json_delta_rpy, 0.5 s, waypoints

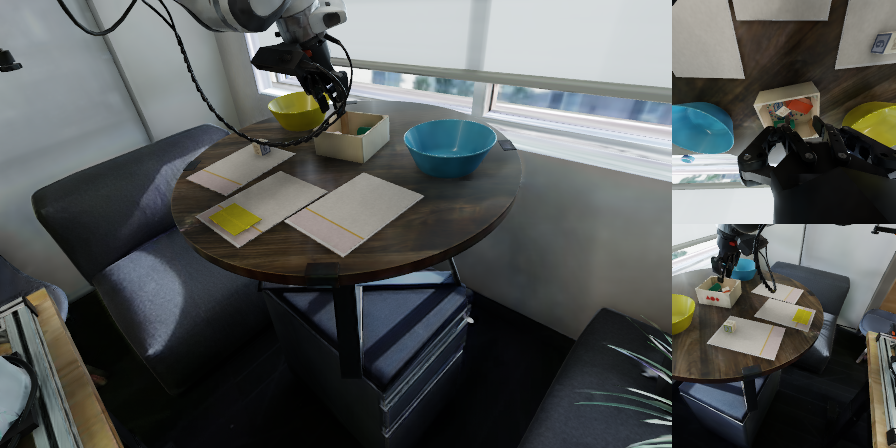R 757 12 106, 28 0 -96, -1 100 -1, 46. Camera 232 -584 382, 51 62 -60, 71 -69 -11

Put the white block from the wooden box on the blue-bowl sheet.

{"arm": {"position": {"x": 11.4, "y": -10.2, "z": 0.7}, "rotation": {"roll": 0.2, "pitch": -1.6, "yaw": 0.0}}}
